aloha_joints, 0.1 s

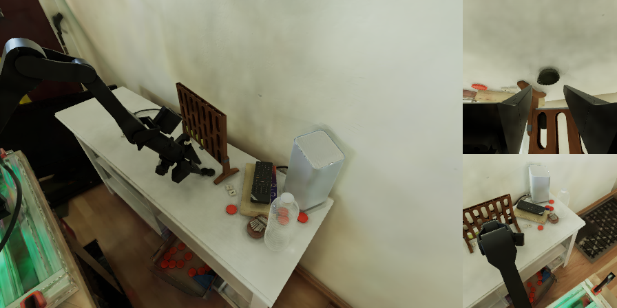R joints -8 139 66 21 21 -160, 477 -125 38, 52 -42 -74, 59 81 -5, 42. Camera 188 -573 586, 51 52 -69, 71 -71 0
[-0.133, 2.434, 1.153, 0.368, 0.359, -2.786, 0.49]

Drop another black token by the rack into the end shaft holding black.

[-0.135, 2.452, 1.177, 0.362, 0.358, -2.790, 0.49]
